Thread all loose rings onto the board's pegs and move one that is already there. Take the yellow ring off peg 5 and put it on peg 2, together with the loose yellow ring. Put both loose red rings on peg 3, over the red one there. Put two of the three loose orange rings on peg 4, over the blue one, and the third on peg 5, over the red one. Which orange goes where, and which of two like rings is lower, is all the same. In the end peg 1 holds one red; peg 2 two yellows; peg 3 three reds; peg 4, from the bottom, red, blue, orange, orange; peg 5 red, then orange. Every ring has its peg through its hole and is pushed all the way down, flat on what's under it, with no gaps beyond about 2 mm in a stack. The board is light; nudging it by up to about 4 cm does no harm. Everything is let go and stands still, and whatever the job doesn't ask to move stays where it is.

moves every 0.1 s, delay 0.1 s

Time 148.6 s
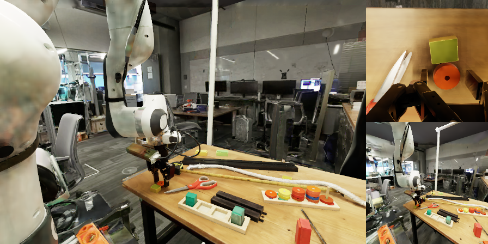C512 R476599413502600502425500566051e459440354

hold
hold
hold
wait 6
R499499499500500500460
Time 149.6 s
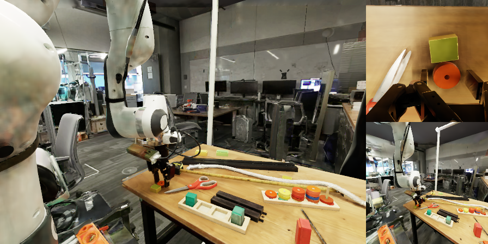C512 R476599414502600502425500566051e459440355

R499499499500500500460
R499499499500500500460
R499499499500500500462
R500499499499500500465
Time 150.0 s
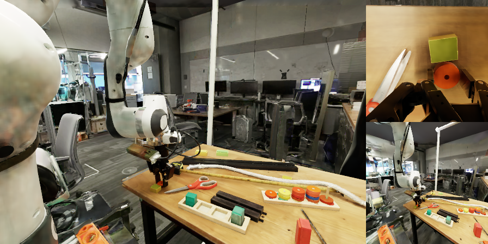C512 R476599414502600502425500566036e459440355

R500499499499500500465
R500499499499500500465
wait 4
R499494497
R499489495
R499481495
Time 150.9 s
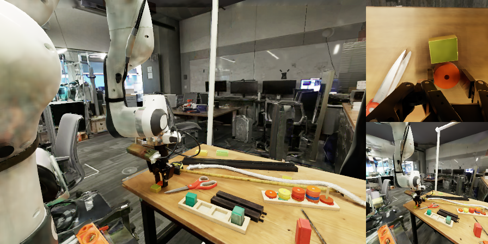C512 R476599414502600502425500566036e459439354

R498474494
R498457494500503501490
R497442495501506501490
R503440494501508501490
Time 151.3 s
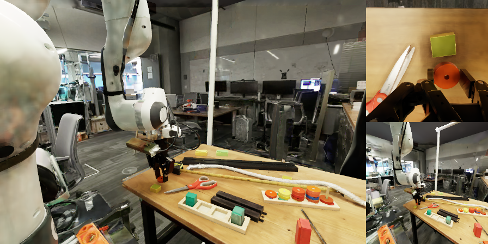C512 R477592413502600501426501567036e457435349

R508443492501509501490
R521458487501509502490
R531473485501509502490
R539487484500508502490
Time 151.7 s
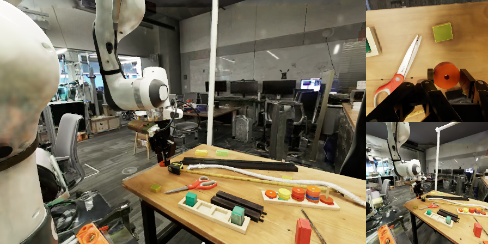C512 R482575412503600501433501574036e454426338

R543496484500507502490
R544501486500506502490
R545502489501506502490
R546501492501506502490
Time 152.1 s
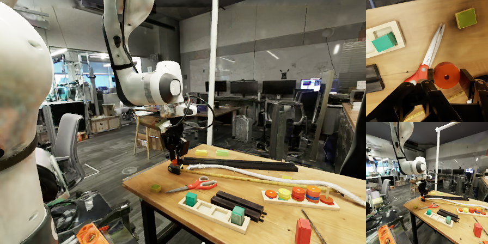C512 R493574406503600501439502579036e456425334

R546502494501506502490
R547503495501506502490
R548506495501506502490
R548507496500505502490
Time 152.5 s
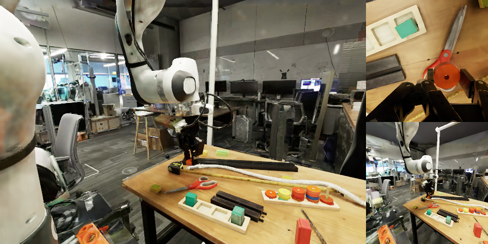C512 R507572402504600501445501584036e460425333

R549508495500505502490
R550508496500506502490
R549509496501506502490
R550509496501506502490
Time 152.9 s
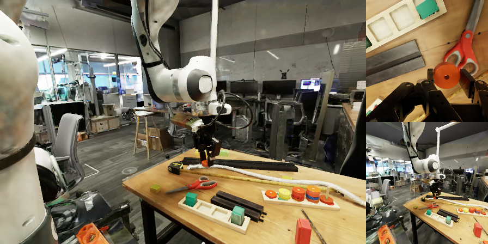C512 R520572398504600500452502588036e464427333

R550509496501505502490
R550509496501505502490
R550509497501506502490
R551509497501506502490
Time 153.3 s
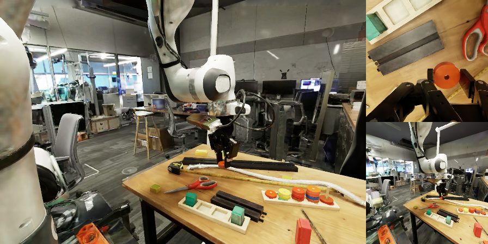C512 R534572395504600500459502591036e469429334

R550510497501506502490
R551510496501505502490
R552511496501505503490
R552511496502505503490
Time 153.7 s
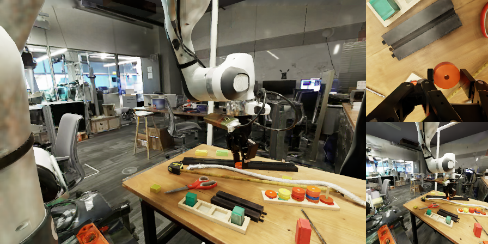C512 R549571390504600499467502594036e475433334

R553511497502506502490
R553511497502506502490
R551511497502506502490
R552512497502505502490
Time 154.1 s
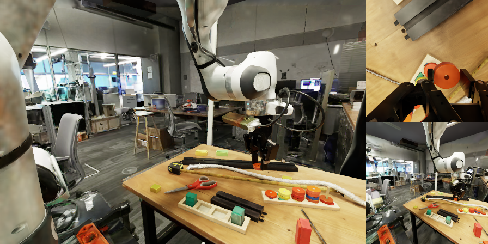C512 R563571387504600499475502597036e481437335

R553512497502505502490
R553513497502505502490
R554513496502506502490
R554513496502506502490
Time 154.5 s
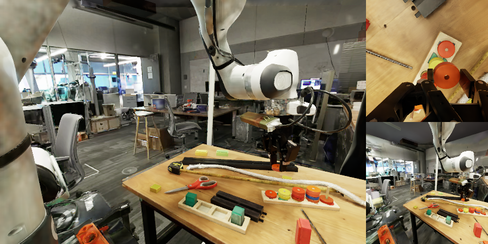C512 R577571383504600499482502598036e487442335

R554513497502506502490
R554513497502506502490
R555514497502506502490
R553515498503506501490
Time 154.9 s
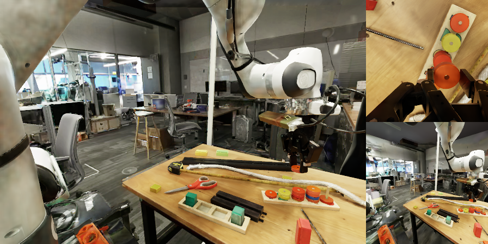C512 R591570379503600498489502599036e493448336

R541515501503505501490
R536517502503504501490
R531517502503504502490
R529516502503504502490
